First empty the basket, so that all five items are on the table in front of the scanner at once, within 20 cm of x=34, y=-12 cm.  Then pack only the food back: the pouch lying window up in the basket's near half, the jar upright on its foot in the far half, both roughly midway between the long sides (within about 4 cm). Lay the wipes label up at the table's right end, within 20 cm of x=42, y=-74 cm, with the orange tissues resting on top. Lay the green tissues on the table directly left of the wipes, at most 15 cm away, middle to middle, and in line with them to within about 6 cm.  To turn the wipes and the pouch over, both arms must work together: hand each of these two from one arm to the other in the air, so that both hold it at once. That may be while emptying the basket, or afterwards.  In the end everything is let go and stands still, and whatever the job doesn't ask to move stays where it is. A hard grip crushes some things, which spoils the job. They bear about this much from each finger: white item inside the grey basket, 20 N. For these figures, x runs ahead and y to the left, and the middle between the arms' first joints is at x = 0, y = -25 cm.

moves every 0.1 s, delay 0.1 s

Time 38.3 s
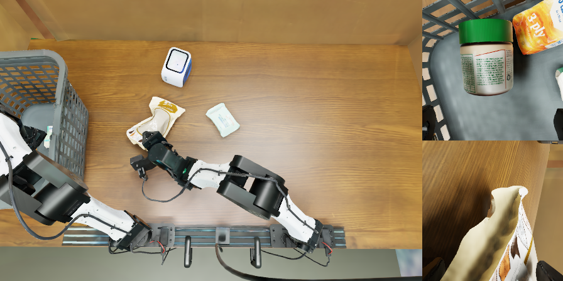C571 R448716326440548564475413542065 L362693302463592484517523596092

R525463488470512515500 L498507495496499501500
R524467492461515519500 L498504497497499500500
R521465495455518523500 L499501498
R519458501453521526500
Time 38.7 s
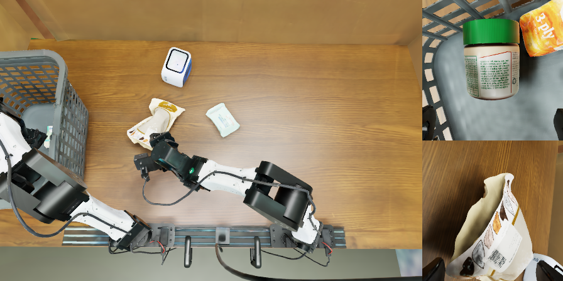C571 R457708321444560557487426566065 L361695301463591480516527595092

R513449504453522527506 L499497500
R510445503452522528506 L499497501
R510445502452523526508 L500497501
R511447501451523525505 L499497501
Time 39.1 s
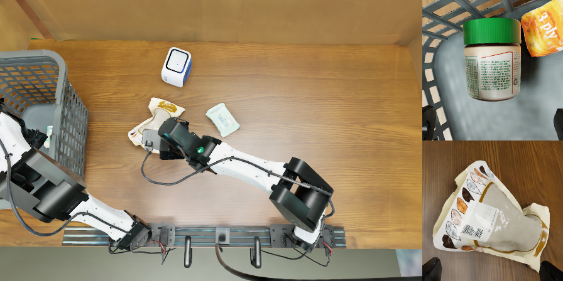C571 R463698323444572541519463591072 L361696301463591480515528595092

R511447501451524524507 L499497502
R512446500451524523505 L498497502
R512445500452524521507 L499498501
R512445500452524520505
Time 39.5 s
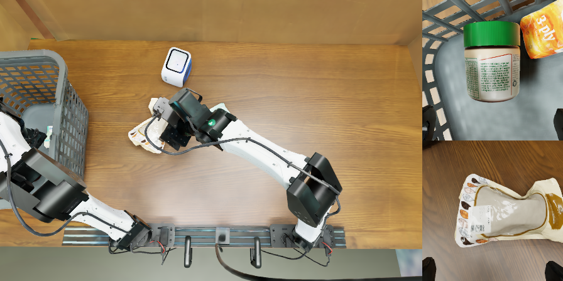C571 R468686326439576522547512587080 L360695301462590480515527595092

R512448500451524518507
R513454500450524516505
R512460501448524514507
R512465501447524512505
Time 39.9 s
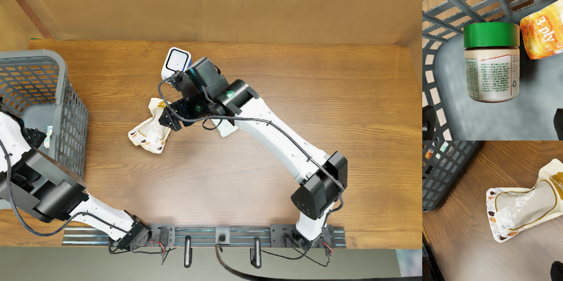C571 R474668328430571508562554557088 L360695301462590480515527595092

R513465502447524511500
R513463503448524510500
R514462503448524509500
R514462503448524509500
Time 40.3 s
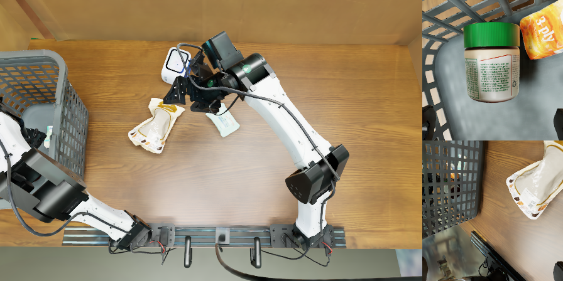C571 R479657331424565494564576506091 L360695301462590480515527595092

R512466503451522508500
R511469502454520507500
R508477500462515506500
R506483499470511504500
